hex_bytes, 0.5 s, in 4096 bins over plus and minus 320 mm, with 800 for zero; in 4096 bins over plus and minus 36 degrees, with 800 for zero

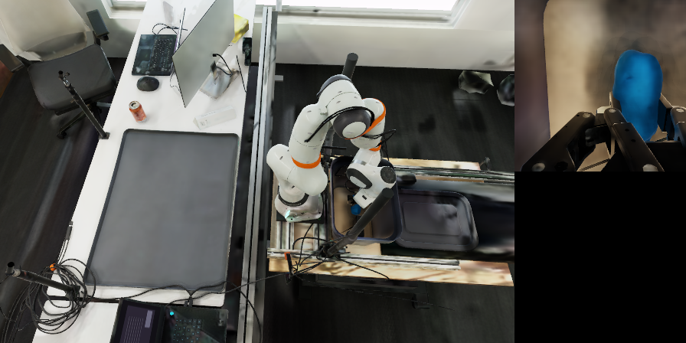R 460 1449 582, -9 99 6, 100 9 -4, 36. Camera 1481, 0 89 46, 100 0 0

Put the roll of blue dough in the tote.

800801800800800800FFF
